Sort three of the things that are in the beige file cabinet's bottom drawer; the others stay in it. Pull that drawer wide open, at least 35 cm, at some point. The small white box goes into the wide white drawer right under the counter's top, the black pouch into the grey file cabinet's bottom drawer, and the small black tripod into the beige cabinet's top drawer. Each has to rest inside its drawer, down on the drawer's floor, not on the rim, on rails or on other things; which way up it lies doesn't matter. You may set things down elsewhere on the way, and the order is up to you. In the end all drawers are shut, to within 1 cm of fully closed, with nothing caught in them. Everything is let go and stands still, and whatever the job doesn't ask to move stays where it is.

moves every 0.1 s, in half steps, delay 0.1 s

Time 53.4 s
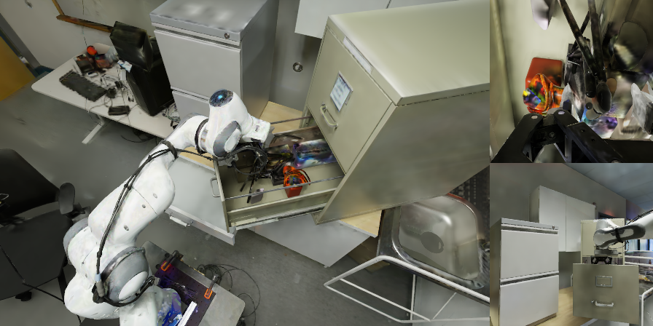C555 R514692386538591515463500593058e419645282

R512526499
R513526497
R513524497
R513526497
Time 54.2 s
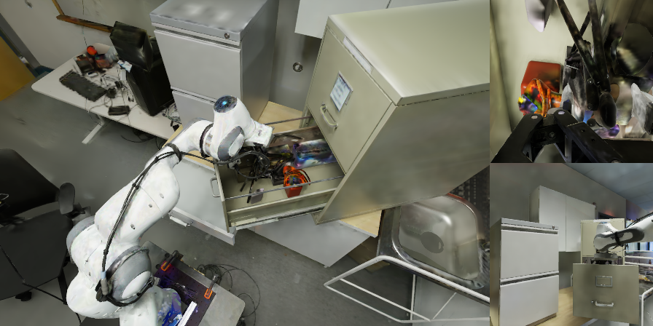C555 R516698387537592515463500593058e420645282

R507508495
R507508495
R507508495
R505506494
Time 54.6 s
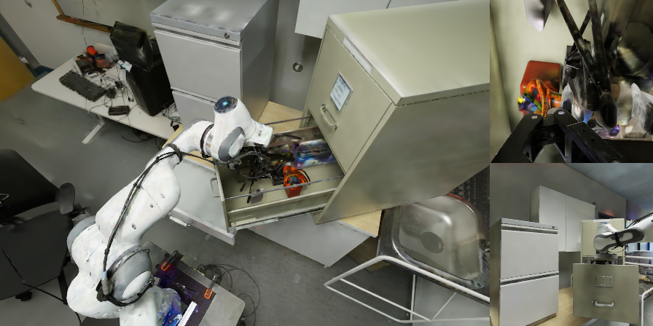C555 R516698387537591515464499593058e420645282

R501504494
R498500495
R498498495
R496496494
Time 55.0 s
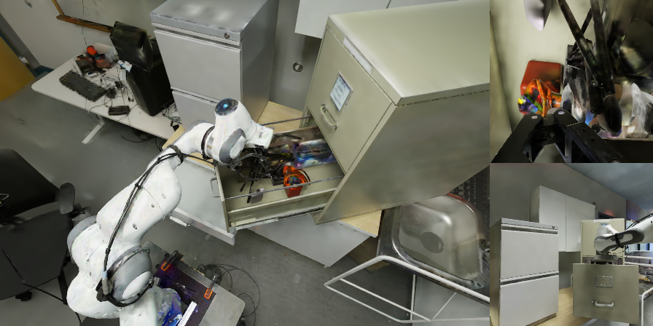C555 R517699387538591516464499593058e420645282

R498496495
R497496496
hold
hold
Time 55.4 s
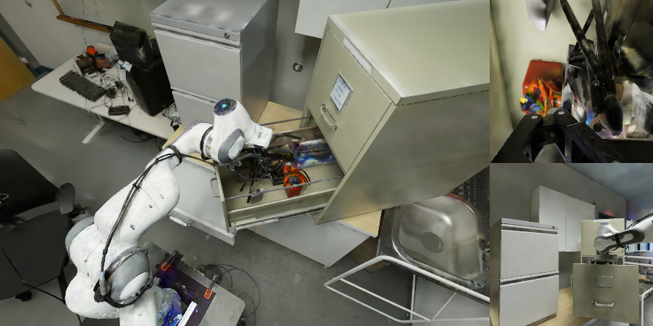C555 R517699387539591515464499593058e419645282

hold
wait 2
R499502502501516503495
R498502499501532503495
R496502500499528502488
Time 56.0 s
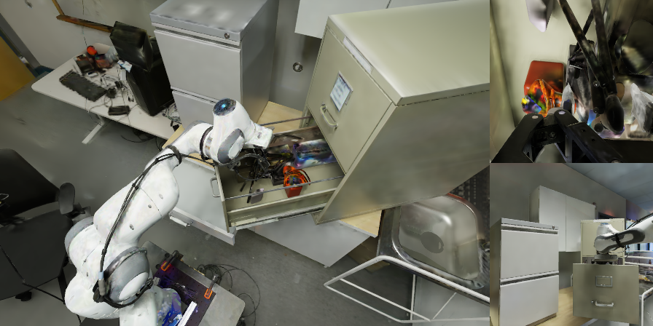C555 R517699386539591514468499595055e419645282

R494502504497518501492
R494502508498508504494
R496502507498504504500
R497502505
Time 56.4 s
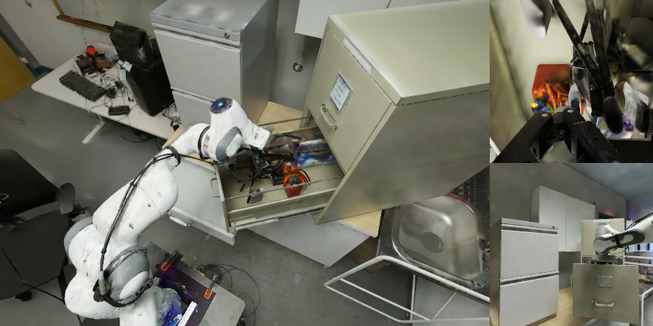C555 R517699386542590511477498597045e419645282

R497502505
R497502505
R499502506
R501500507
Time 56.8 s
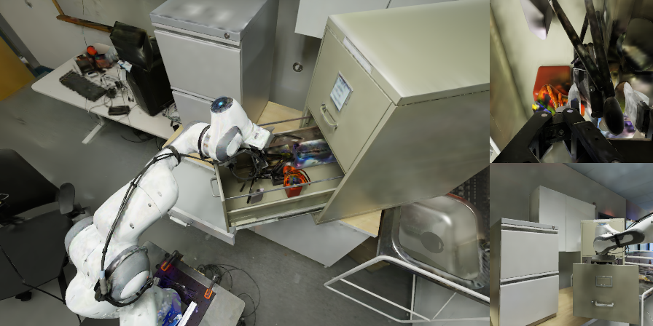C555 R516699385541591510478499598045e420645282

R501498507
R499498506500500500460
R498498504500500500460
R499498502500500500460
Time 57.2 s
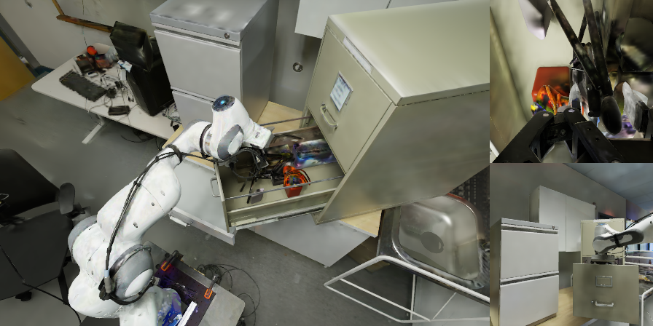C555 R517699386540591510478499598038e421645283

R498500499500500500466
R499500497500500500467
R499500497500500500467
R499500497
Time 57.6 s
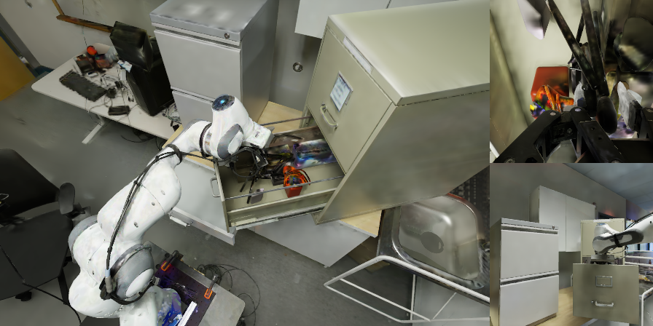C555 R517699386540591510478499598033e421645283

R501500498
R501500498
R498500499
R498500499
R499500497
R498500499
R498500499
R496494498
R493488496
R486482493
R478476491
R469472487
R461468485
R461456483
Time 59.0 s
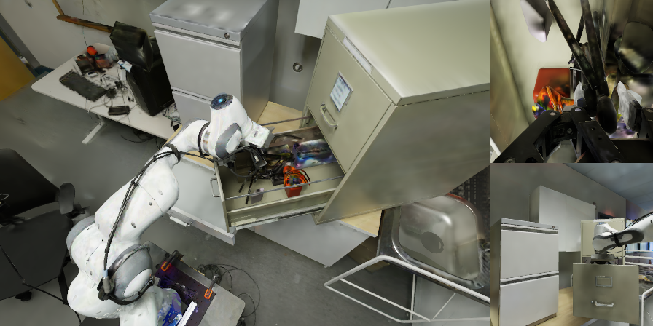C555 R515698386540591509478500598033e420645282

R466448483
R472440484
R477434489
R485448495
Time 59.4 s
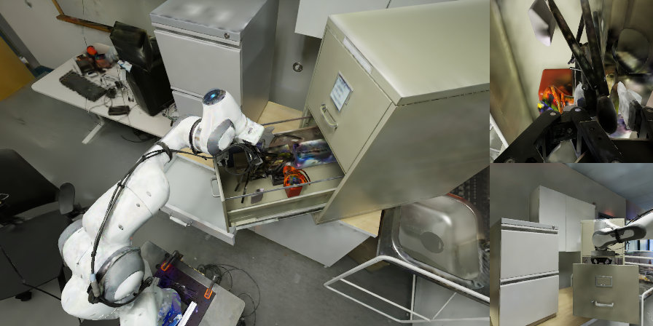C555 R511692384540591509480500598033e416644281

R490464497
R495480502
R496488503
R496490503
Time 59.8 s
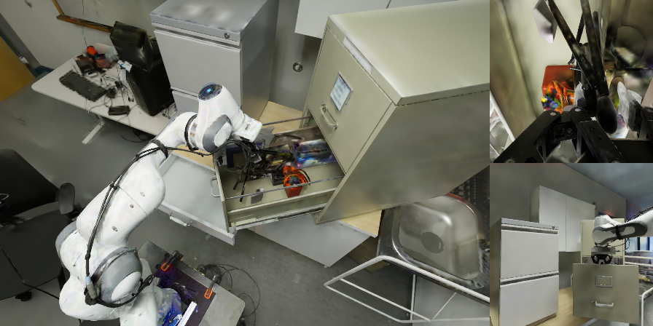C555 R509688383541591509480500598033e415644281

R496490503
R497490501
R498492499
R501494498
R502496496
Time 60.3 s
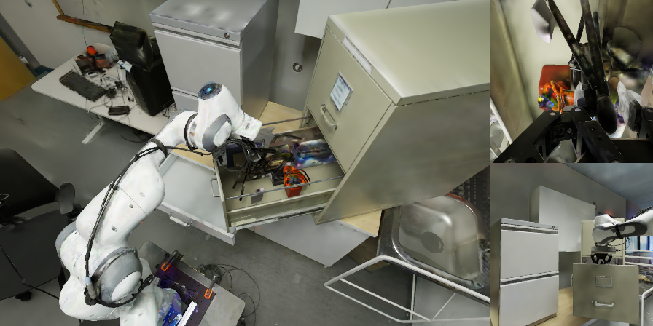C555 R509687384540591510478499598033e415644281

R503498495
R503500495
R500500496
hold
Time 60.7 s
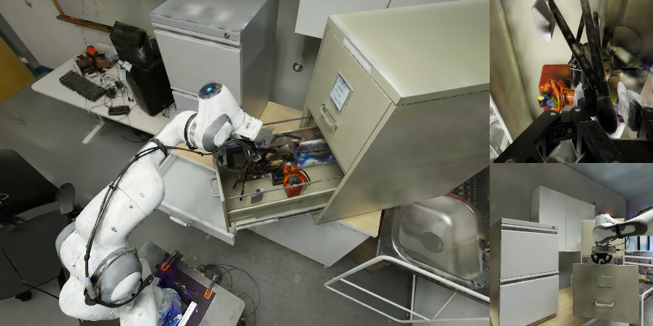C555 R509686384540591510478499597033e415644281

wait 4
R479472507496490496490
R460442514492480489490
R445398508488468483490
R439366501486462478490
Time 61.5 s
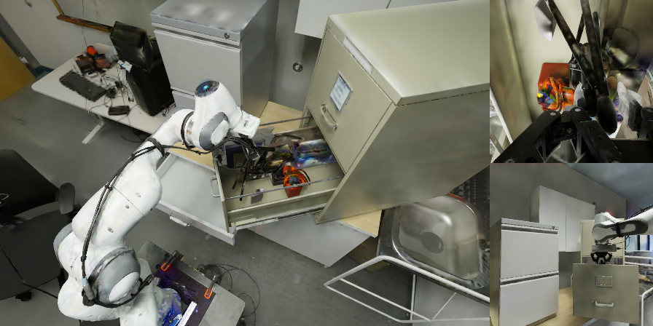C555 R506683384541591511472501596033e413644280

R438350499486458473490
R440346499486456471490
R439350506486456469490
R441354511488456470490
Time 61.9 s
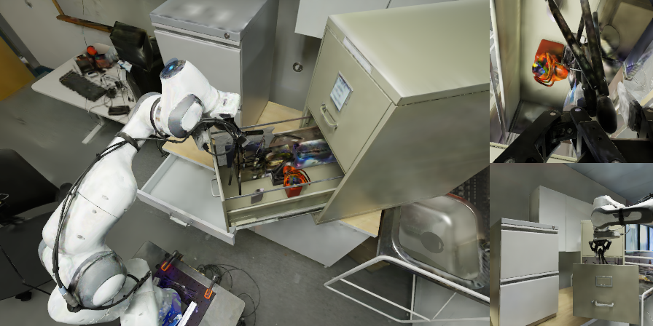C555 R496662383549586515453511588033e406644278

R439358515488456470490
R440358517488454470490
R434360517489454472490
R429362517489454472490
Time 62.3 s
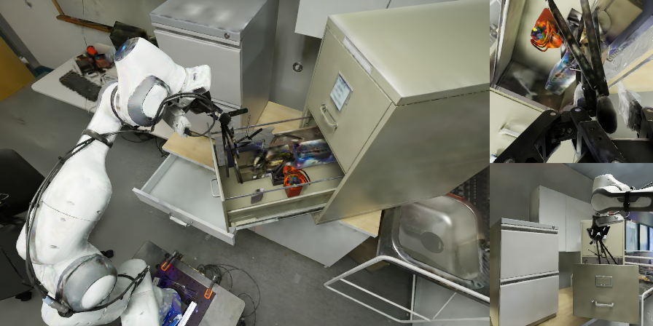C555 R484641384556579523437523574033e402644276

R413378513491458478490
R400392513492460480490
R401428511493466488490
R406456510495472493490
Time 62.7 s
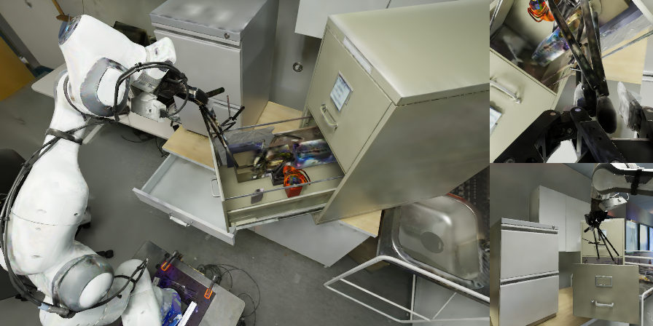C555 R468624385558575533425533557033e399644274

R415478509495478497490
R443490512496484498490
R444502515497484501490
R439514515496484503490
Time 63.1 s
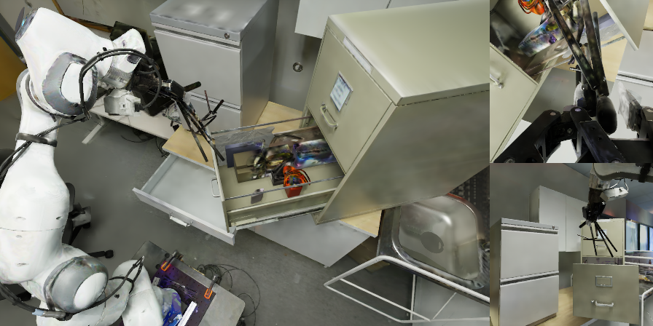C555 R454620385556574537420536548033e396644272

R428524516496484504490
R445522513496488503490
R446534514496488503490
R449546517496488504490
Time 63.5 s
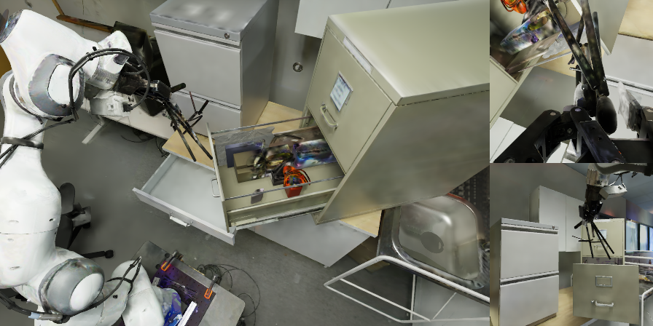C555 R443623387550577539415535540033e394645271

R446560520494486504490
R463548517496490503490
R471554523497488501490
R474560530499486502490
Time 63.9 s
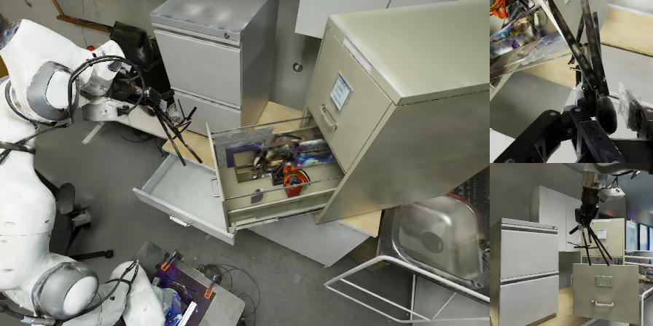C555 R433631388545581539412533533033e391645268

R473572536500484504490
R485558531501488503490
R487562531501488503490
R487566531501486503490
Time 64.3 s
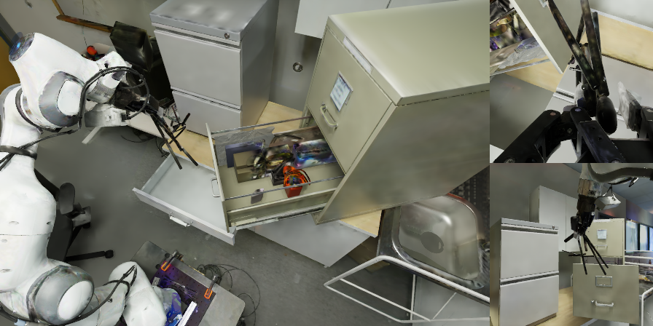C555 R427641391539583539409531526033e390646265

R481578535500484504490
R488562530501488503490
R488566530501488503490
R485568531503486504490
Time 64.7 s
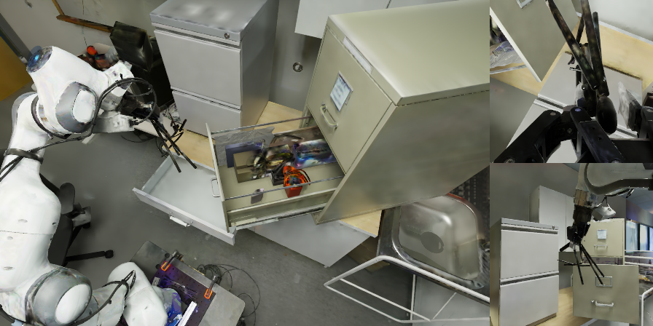C555 R424651394534586539406529519033e389646263

R481578533503484504490
R486564529504486502490
R487568527501486503490
R484570528503486504490
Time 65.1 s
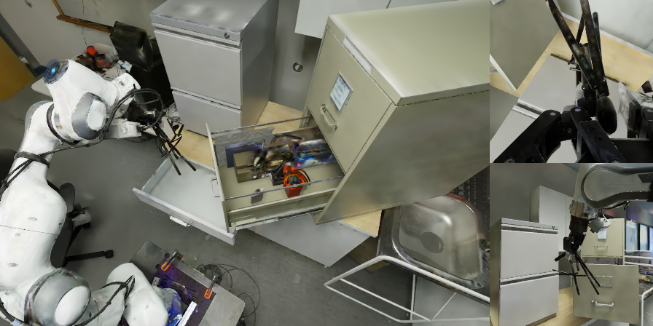C555 R420662398529587539404526512033e389646262

R481578531502484505490
R484564528503486504490
R482568527503486504490
R480570528503484504490
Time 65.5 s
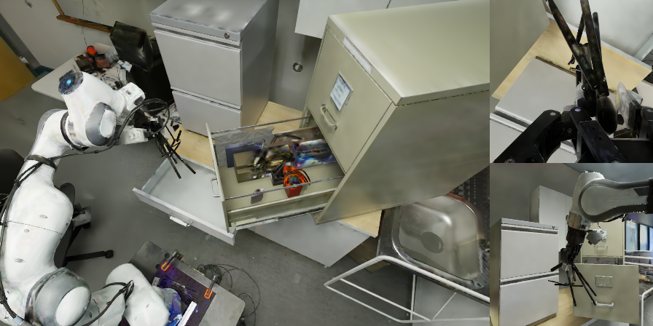C555 R417673400523589539403523505033e389646261

R475580532502484505490
R481564529503486504490
R481568531504486506490
R477574533504484506490
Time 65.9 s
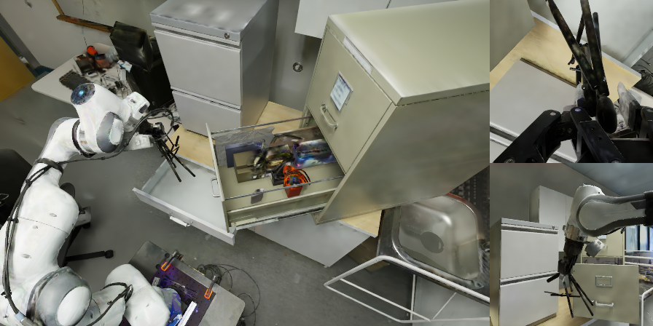C555 R414684402519590539402521498033e389646260

R472584535503482508490
R475570532502486505490
R475572532502486505490
R472574533504484506490
